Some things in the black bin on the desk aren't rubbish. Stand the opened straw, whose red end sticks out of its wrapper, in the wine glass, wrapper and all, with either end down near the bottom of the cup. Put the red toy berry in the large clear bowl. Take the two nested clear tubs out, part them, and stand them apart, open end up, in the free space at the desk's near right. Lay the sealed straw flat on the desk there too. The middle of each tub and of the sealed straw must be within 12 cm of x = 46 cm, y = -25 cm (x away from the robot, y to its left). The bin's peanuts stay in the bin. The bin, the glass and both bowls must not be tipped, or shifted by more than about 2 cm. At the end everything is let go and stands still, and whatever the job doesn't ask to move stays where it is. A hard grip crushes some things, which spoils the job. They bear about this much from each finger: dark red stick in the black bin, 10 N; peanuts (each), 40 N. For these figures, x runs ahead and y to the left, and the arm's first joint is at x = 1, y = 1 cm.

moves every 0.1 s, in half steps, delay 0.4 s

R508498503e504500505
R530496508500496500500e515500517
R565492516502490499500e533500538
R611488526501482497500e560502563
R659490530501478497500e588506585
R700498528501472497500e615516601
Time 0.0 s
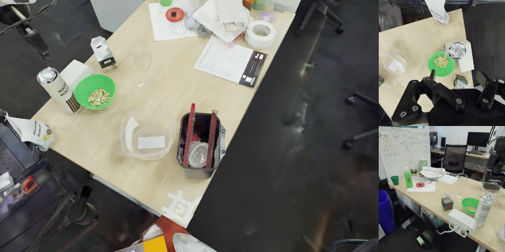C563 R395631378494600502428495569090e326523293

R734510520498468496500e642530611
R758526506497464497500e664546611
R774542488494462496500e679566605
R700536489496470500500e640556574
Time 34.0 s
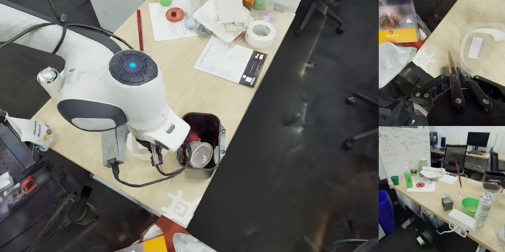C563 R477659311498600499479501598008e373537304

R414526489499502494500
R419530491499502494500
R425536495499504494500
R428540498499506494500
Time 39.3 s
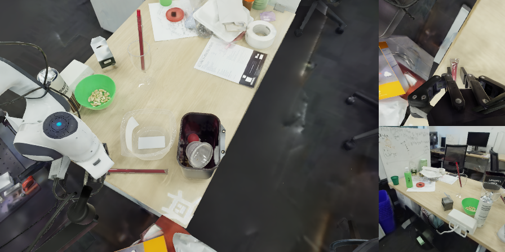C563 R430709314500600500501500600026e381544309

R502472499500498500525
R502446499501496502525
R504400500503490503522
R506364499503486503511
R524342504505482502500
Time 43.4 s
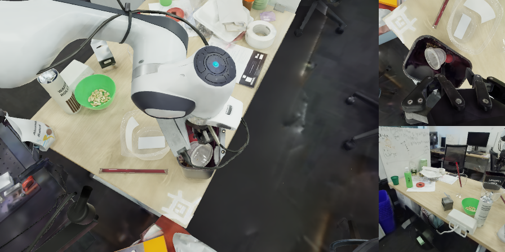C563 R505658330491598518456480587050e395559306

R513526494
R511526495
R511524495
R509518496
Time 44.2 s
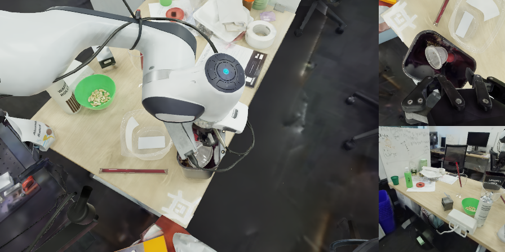C563 R507662330489598518456479587050e399564305

R496496500
R495498498
R495498498
R494500496
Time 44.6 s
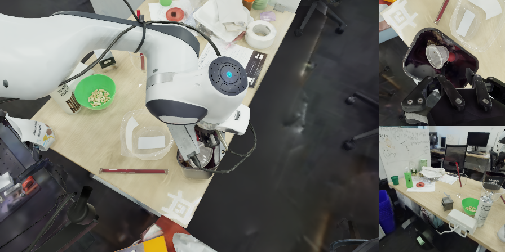C563 R508662330489598519455478587050e400566305

R495500498
R495498498
R495498498
R495498498
R493522499502500499500
R492544497
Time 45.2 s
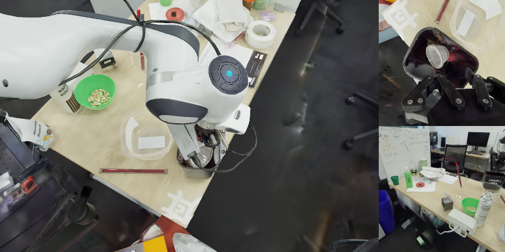C563 R508662330489598518455479587050e400566305

R495572498504498500500
R500592500508498498500
R507584501510498498500
R512588501513498499500
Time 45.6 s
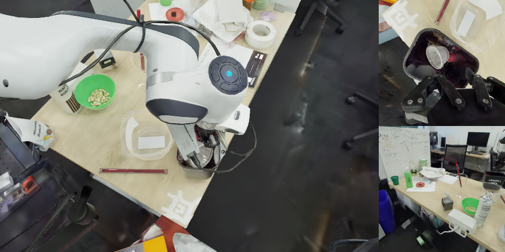C563 R507664330488598518456479587050e400567305

R515588504515498500500
R517584508516498497500
R519582513516498497500
R521572517513498494500
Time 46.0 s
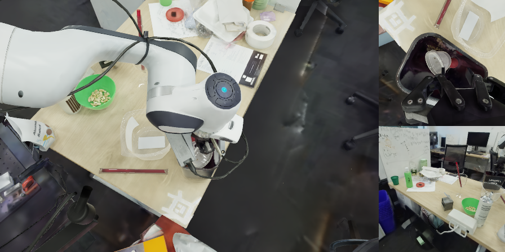C563 R505675329486597518457477587050e401569305

R522560519510498493500
R524544518508498494500
R525532515508498494500
R526520512508498494500
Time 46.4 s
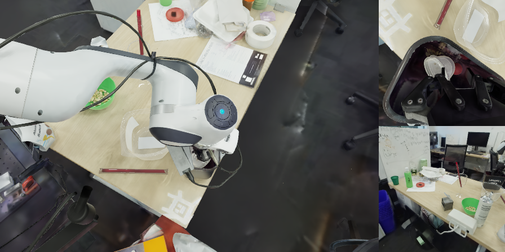C563 R503687329484596522458473586050e404575304

R527516510507498492500
R526512508507498492500
R526512508507498492500
R524512509508498494500
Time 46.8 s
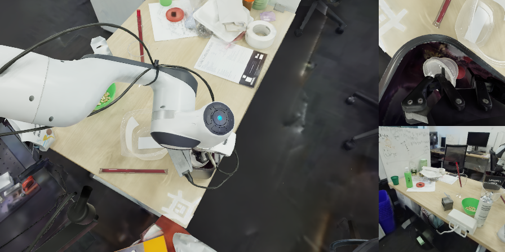C563 R503691330484596523458472586050e405577304

R523512507506498495500
R520512504505498496460
R515510500503500497460
R510506498501500497460
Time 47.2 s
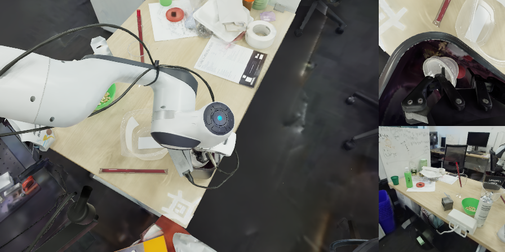C563 R504691331484596524457472586050e405578304

R505502497499500498464
R501498497500500500474
R499496498500500500485
R497498499498500501490
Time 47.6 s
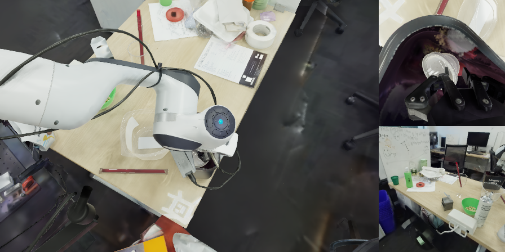C563 R506693332486596526456471585020e406580304

R496498500498500501490
R496498500498500501490
R496498500
R496498500
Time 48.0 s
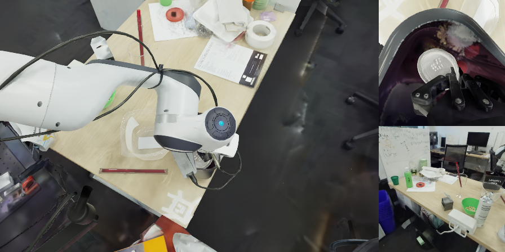C563 R507693332487596526456471585010e406580304

R496498500
R496498500
R478476501501498506490
R463456502501498513490
R465418501501498511490
R473386499499500507490
R483358497496500502490
R484344494496502500490
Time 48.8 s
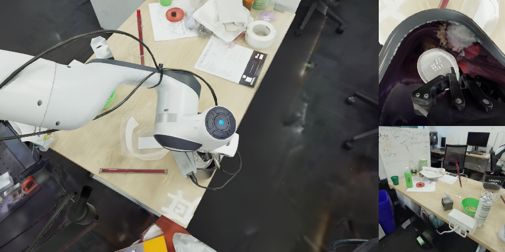C563 R505692332485595526456470585010e405579304

R483340492493504499490
R482342491493504499490
R485364487490504498490
R489384485490504498490
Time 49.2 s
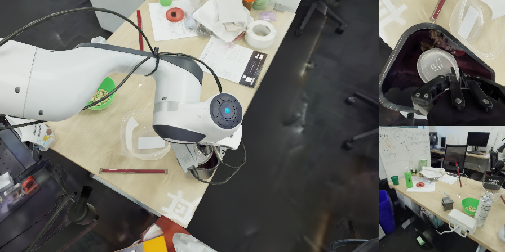C563 R506671333485595527454470584010e402571304

R489428485491504500490
R488466488492504502490
R488492488493504503490
R489504490493502503490
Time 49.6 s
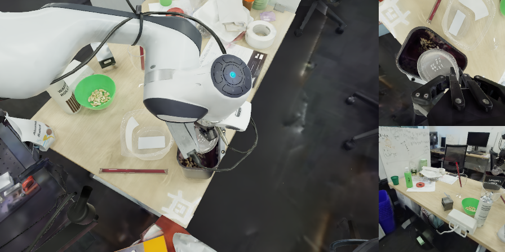C563 R507652333488596526454472584010e398563304

R489506490493502503490
R489506490495502503490
R490504492
R493500494
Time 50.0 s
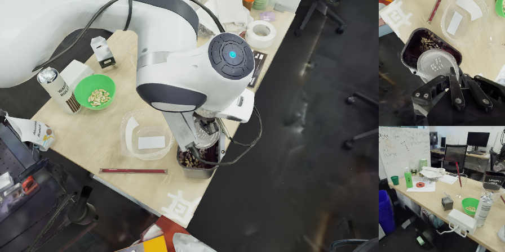C563 R507647333489596525454472585010e396560304

R495496498
R496494500
R496494502
R496496502
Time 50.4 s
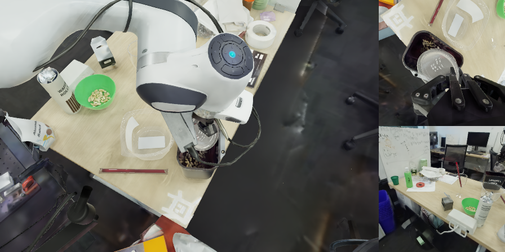C563 R506648331488597523455474586010e396560304

hold
hold
hold
hold
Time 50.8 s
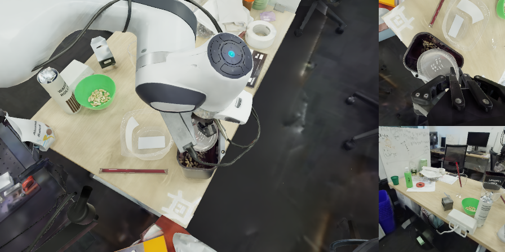C563 R505648331488597523455474586010e396560304

R504500500
R504500500
R506500499
R506500499
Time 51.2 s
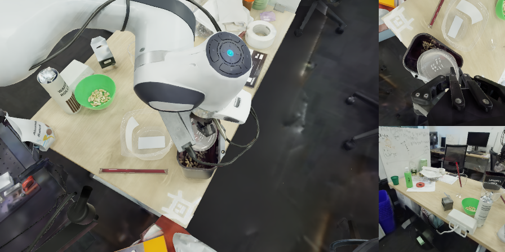C563 R505647331487597523455474586010e395559304

R504500500
hold
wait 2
R485488500495504498490
R468474502490508498490
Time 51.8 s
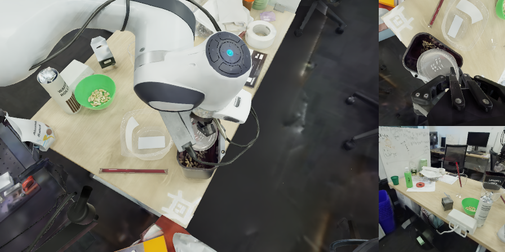C563 R505647331488597523455474586010e395558304

R436480505485516496490
R411490508480520496490
R389504507476522496490
R405506500481518498490
R403514494481520498490
R403518490480522496490
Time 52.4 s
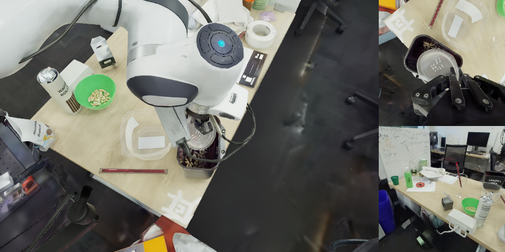C563 R502646332491598519460479589010e391553305

R397524488478524495490
R414518491482518495490
R413516492482520495490
R410516491481522493490
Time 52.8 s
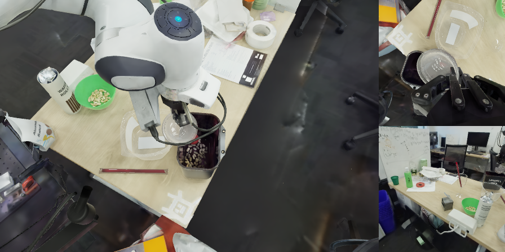C563 R488649334494600508469490595010e380543308

R403518490479524492490
R421512492484520494490
R420512493484520494490
R419514491481522493490
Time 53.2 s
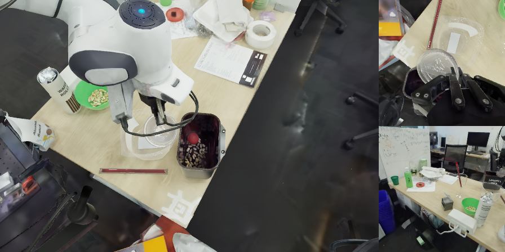C563 R477652335497600500477499597010e373538309

R412518490479524492490
R429512493484520494490
R425512495483520492490
R424512493483522492490
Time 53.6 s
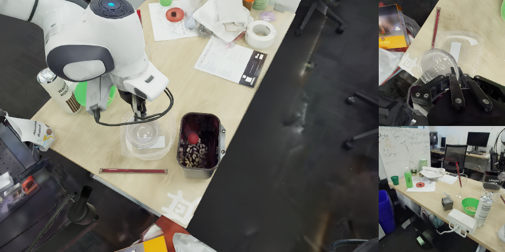C563 R464656335499599489487511599010e365533310

R415516493481526491490
R433510494486520493490
R434518495486520493490
R435524493483522492490
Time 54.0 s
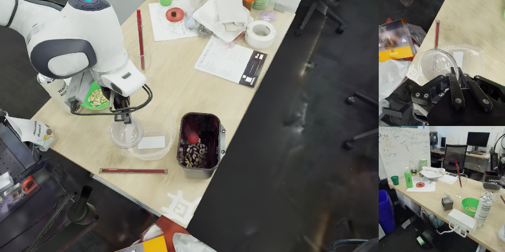C563 R452660336500598480497520598010e360531310

R428534492481524493490
R444526493486518493490
R455540494489516494490
R466552494491514495490
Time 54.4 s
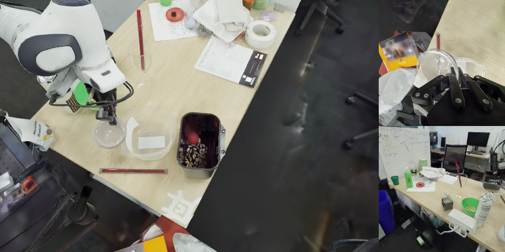C563 R441665337500596471506529596010e356530311

R469570495489514496490
R482560495492512497490
R495572498492508497490
R508582498495506498490
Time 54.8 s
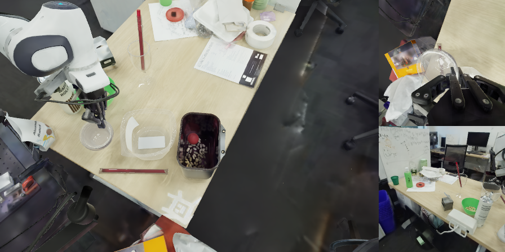C563 R433670337500594466513534593010e356530313

R512584497497504497490
R515584495
R517576494
R522564494495504498490
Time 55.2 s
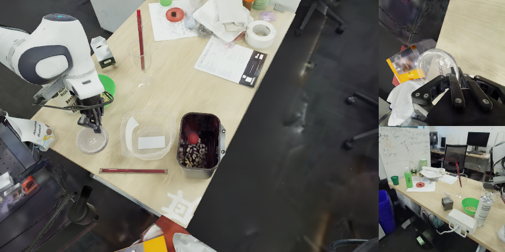C563 R428680337500593464516536592010e359533317

R525548493495504498490
R532538494497504497490
R535532495497504497490
R535528495497504497490
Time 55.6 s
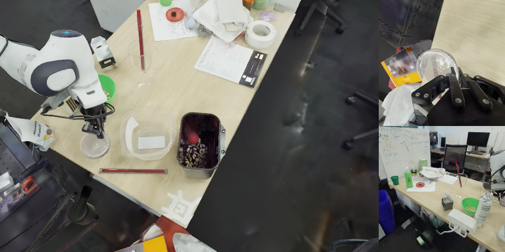C563 R426691337499593464516536592010e365537322

R535526495497504497490
R534524493497504497490
R534524493497504497490
R534526493497504497490
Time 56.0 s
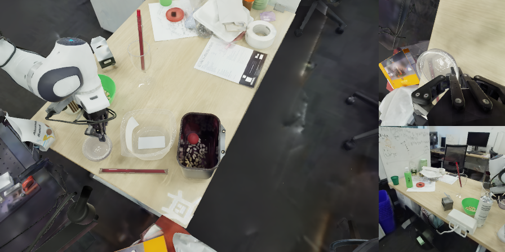C563 R427696337499593464516536592010e368540324

R533520491494504496490
R532516492494504496490
R532510492496504495490
R532508492497504497490
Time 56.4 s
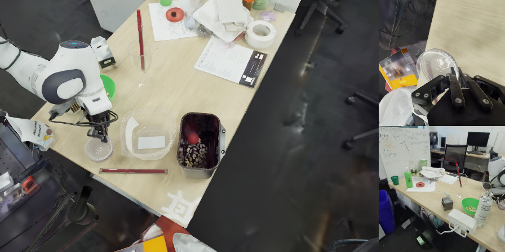C563 R427698338499593464516535592010e370541326

R529506491497502497490
R529504491497502497490
R523506492
R515504495496502500526
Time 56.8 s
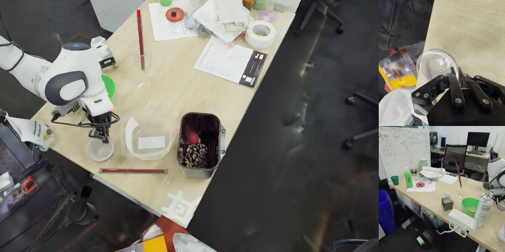C563 R428700338499593464516536592010e371543326

R506502499497500499526
R500500500498500501526
R496498500498500501516
R495496498498500501505
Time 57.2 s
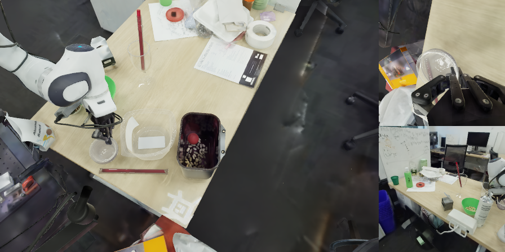C563 R432700336500593463518536592015e372544327

R497496497
R497496497
R499496498
R499496498
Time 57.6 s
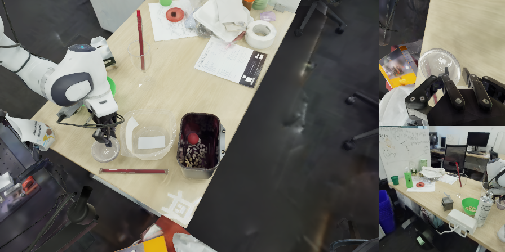C563 R432701337500593463517537591036e372545328

hold
hold
hold
hold
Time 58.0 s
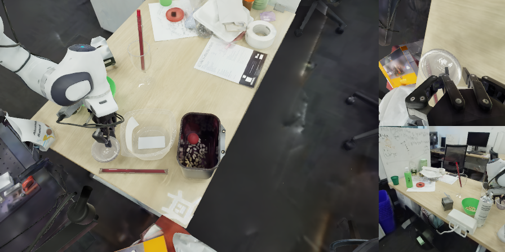C563 R432700336500593462517537591036e372544328

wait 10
R496478506509500500500
R495454513518500501500
R492440502531500501491
R487434486546500503491
R482452460556498503493
R479470441560498501500
R479510446547498498500
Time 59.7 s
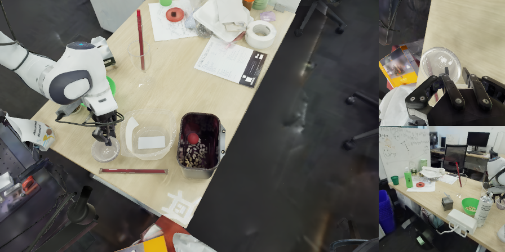C563 R432697338500594466518534592034e370541324

R484542461533496496500
R490558487518496496500
R494566507512496497500
R502558514508496498500
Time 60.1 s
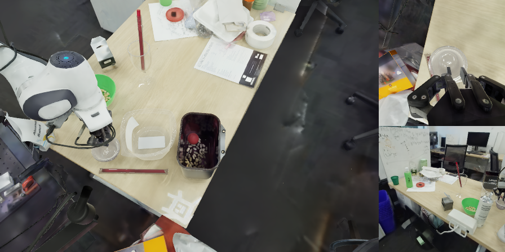C563 R431691331498600491519509598026e368536313

R508548512506498499500
R511534506
R518522505
R520516506
